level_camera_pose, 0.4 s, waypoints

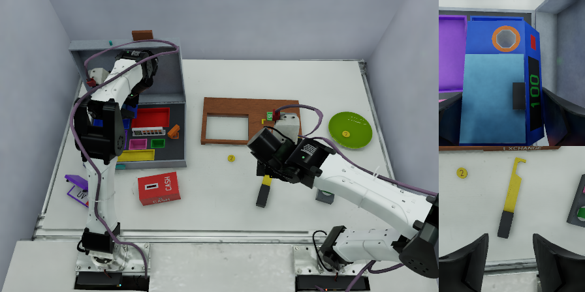R 153 781 377, 6 78 62, 100 -1 -8, 54. L -323 858 633, -71 70 9, -2 -14 99, 76. Camera 976, 0 87 49, 100 0 0
R538695344506578562600499492054 L419714408429570509498486599076

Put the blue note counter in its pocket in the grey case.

R538695344506578562600498492055 L411716406417556501496492600063
